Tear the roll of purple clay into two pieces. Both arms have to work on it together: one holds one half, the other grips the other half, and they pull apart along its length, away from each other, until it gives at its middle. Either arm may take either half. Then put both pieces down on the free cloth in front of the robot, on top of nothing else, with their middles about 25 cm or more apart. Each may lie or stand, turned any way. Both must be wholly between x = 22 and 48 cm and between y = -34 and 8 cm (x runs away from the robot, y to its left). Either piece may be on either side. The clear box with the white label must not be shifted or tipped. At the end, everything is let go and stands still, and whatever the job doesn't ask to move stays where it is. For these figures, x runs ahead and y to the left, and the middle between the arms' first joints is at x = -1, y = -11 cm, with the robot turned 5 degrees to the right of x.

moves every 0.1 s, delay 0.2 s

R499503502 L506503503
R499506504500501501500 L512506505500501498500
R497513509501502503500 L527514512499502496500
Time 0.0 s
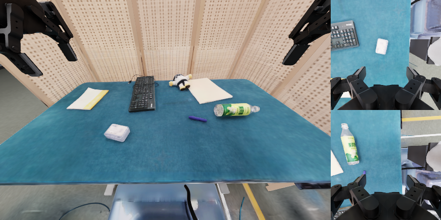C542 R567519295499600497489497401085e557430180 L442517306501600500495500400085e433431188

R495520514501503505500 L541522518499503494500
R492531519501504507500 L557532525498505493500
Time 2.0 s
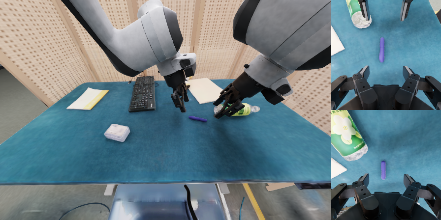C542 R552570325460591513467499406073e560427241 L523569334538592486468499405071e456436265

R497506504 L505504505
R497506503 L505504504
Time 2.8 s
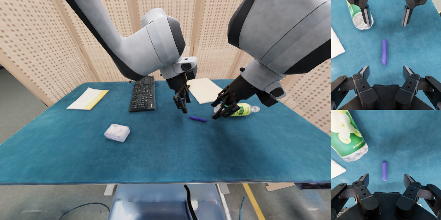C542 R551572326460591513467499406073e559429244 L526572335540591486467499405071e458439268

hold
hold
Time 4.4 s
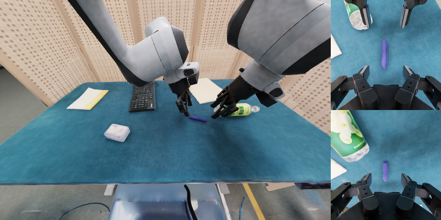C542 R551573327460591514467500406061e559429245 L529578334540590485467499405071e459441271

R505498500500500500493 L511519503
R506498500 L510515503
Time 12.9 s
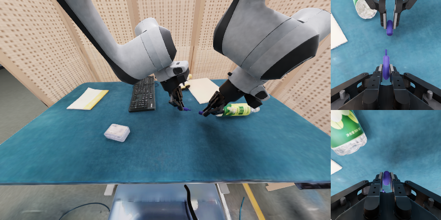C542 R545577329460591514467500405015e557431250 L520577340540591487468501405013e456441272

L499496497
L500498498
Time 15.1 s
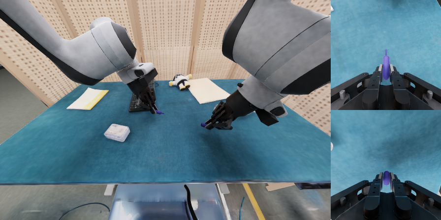C542 R543578311458590512468498405015e558428241 L484576334539591486468499405013e445434265

R501523500501501497490 L483525491
R502521503500501496490 L495524497
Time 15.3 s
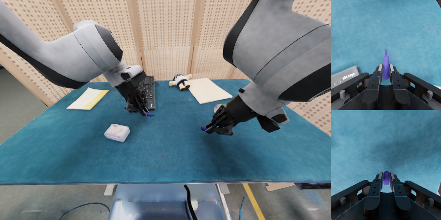C542 R543580309457589513468499405015e557428242 L475578332540591486468499405013e443433264

R502519506500502496490 L499523502
R501517507500502496490 L500521504
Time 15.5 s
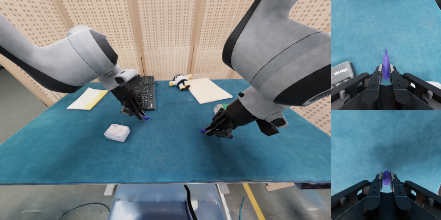C542 R543582307457589513469499405015e557429244 L472580329541590485468499405013e442433265

R501515507500502497490 L501517506
R501513507500502497490 L502513507
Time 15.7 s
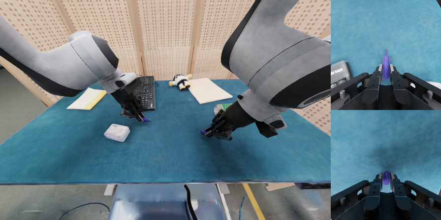C542 R543583307457590513469499405015e557429245 L472582329541590485468499405013e442434266

R501511506501502497490 L502509509
R501509506501502497490 L503507509
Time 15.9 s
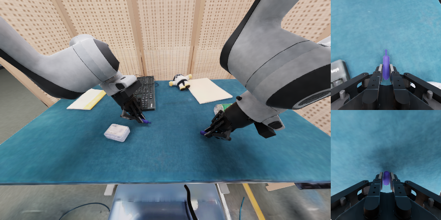C542 R543585308457590513469498405015e556430247 L472585328540590484467498405013e442435268

R502508506501502497490 L503507509
R502508506500502497490 L503507509
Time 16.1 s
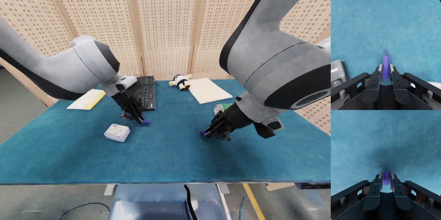C542 R543585308457590513469499405015e556430248 L472585328540590484467498406013e442435268

R501507505 L502506507
R500506503 L500505505
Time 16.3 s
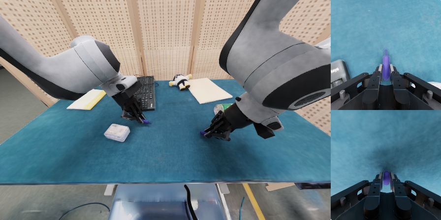C542 R543586308458590514468499405015e556430248 L472585328540590485467499405013e442436268

R500504502 L499503503
L498501502
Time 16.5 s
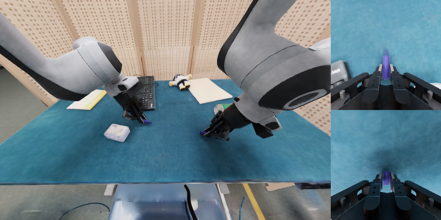C542 R543587309459590514467500406015e556431249 L473586329540591486467500405013e442436269

hold
R500498500
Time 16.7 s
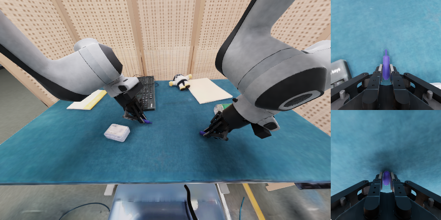C542 R543588309460591514467499406015e556432250 L472587330540590486467500405013e442437270

R500498500
R500498500 L501499499
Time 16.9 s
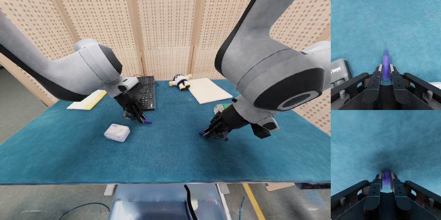C542 R543588309460591513467499406015e555432251 L472587330540590486468500405013e442437270

R500498500 L501499499
R500498500
R500498500
R500498500
R500498500
R500497499500500500535 L500498499500500500537
R500497499500500500535 L500498499500500500537
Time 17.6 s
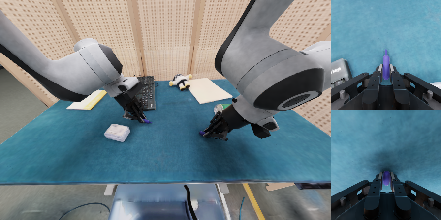C542 R543588309460591513467499406015e555432251 L472587330540590486467500405013e442437270

R501495499500500500534 L499496499500500500536
R503493498500500500525 L498493500500500500526
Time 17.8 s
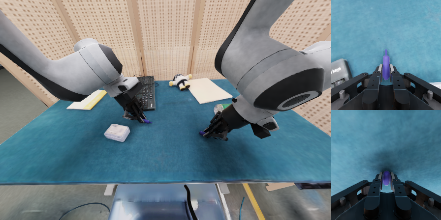C542 R543588309460591513467499406016e555432251 L472587330540590486467500405014e442437270

R508483496500500500516 L493482501500500500518
R513473493500500500506 L488472503500500500509
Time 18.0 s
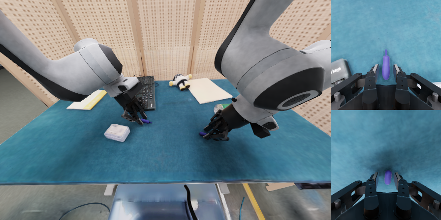C542 R543587309460591514467500406034e555432251 L472587330540590486467500405032e442437270

R518461490 L482459504
R520452487 L477450502
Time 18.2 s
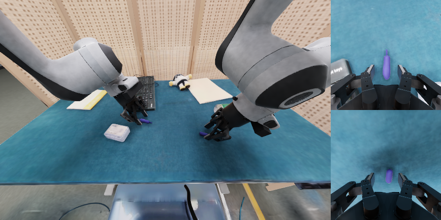C542 R543586310460591514467500405050e556431250 L472587331540590486468500405050e442437270

R519450484 L476448500
R516452482499501503500 L477449498497499501500
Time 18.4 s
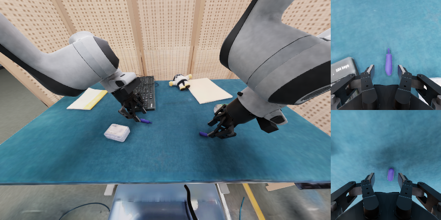C542 R547581311462591514468502405050e557429244 L470582333541591488467502406050e441435267

R513462481498501503500 L482460495497499501500
R509472482498501503500 L487470493497499501500
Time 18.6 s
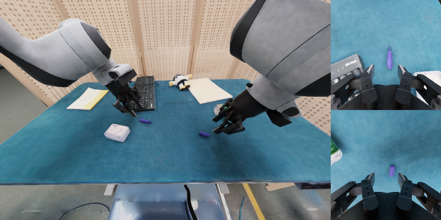C542 R550574311462591515468502405050e559426236 L467574335541591488467503406050e439432262

R505484483497501503500 L491483490496500501500
R503493485497500502500 L494491489496500501500
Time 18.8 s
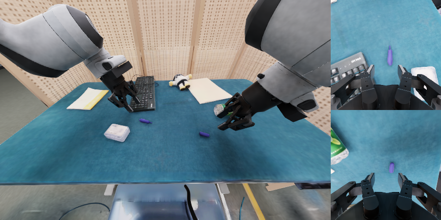C542 R551570310462591516468503405050e561424230 L465570336541591489467503406050e439430259

R502498487496500502500 L495496488495499502500
R502500489496500502500 L495497489496499502500
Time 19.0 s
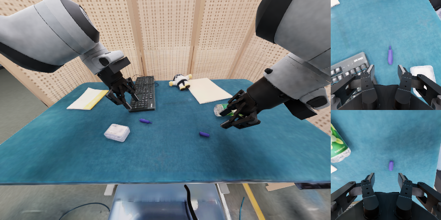C542 R552566309461591517467503406050e562423224 L464566336541590489467504406050e438429256

R502500490496500502500 L495497489496499502500
R502500490497500502500 L495497490496499501500
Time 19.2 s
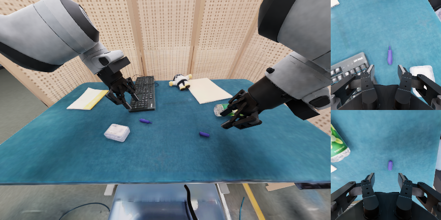C542 R552566308461591516468503405050e562423223 L464566336541591489467504406050e438429256

R503500492 L496497491497499501500
R502499494 L497496494
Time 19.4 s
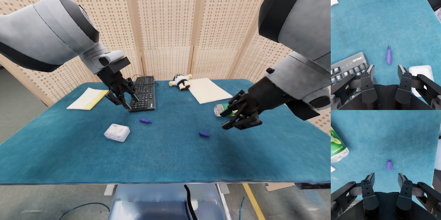C542 R552566308461591515468502405050e562423223 L464566336541591488467503406050e438429256

R500499497 L498497496
L500498498
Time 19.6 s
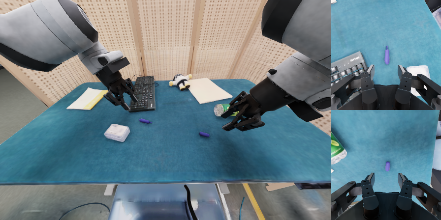C542 R553566306460591514468500405050e562423223 L463566334540591486467500406050e438429256

hold
hold
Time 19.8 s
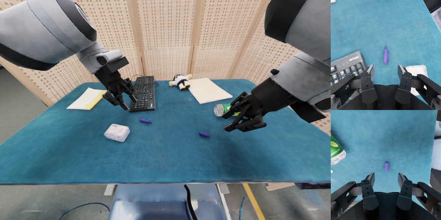C542 R553566306460590514467500405050e562423222 L463565333540591486468500405050e438428255

hold
L501501501
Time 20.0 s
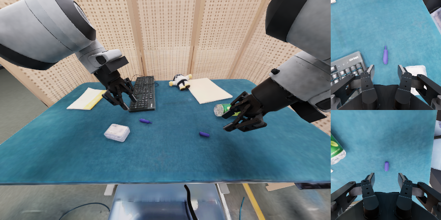C542 R553566306460590514467500405050e562423222 L463565333540591486468500405050e438428254

L501501501
L501501501
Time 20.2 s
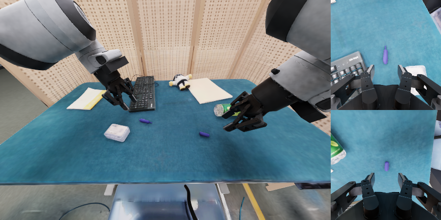C542 R553566306460590514467500405050e562423222 L463565333540591486468500405050e438428254

hold
hold
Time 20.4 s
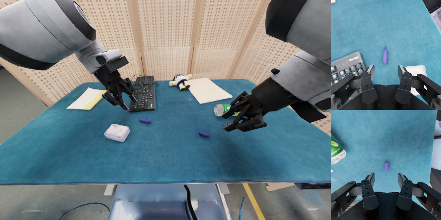C542 R553566306460590514467500405050e562423222 L463565333540591486468500405050e438428254

L500501502
L500501502
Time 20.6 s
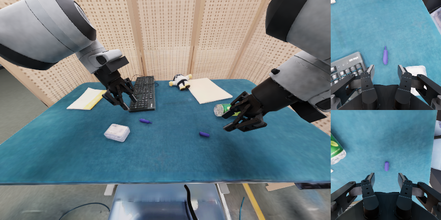C542 R553566306460590514467500405050e562423222 L463565333540591486467500405050e438428254

L500501502
L500501502
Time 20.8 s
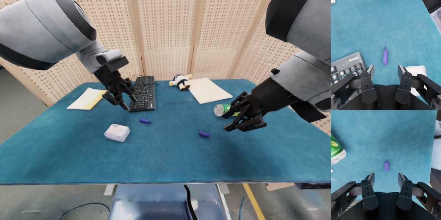C542 R553566306460590514467500405050e562423222 L463565333540591486467500405050e438428254

L500501502
hold
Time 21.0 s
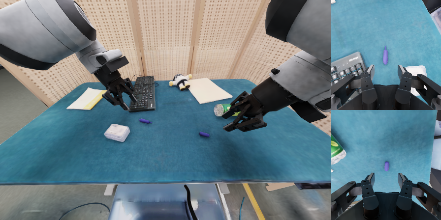C542 R553566306460590514468500405050e562423222 L463565333540591486467500405050e438428254

hold
hold
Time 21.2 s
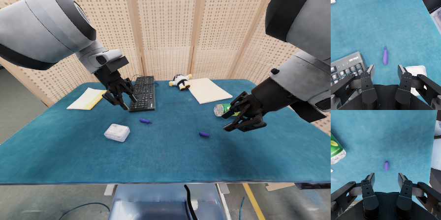C542 R552566306459590514468500405050e562423222 L463565333540591486467500405050e438428254

done
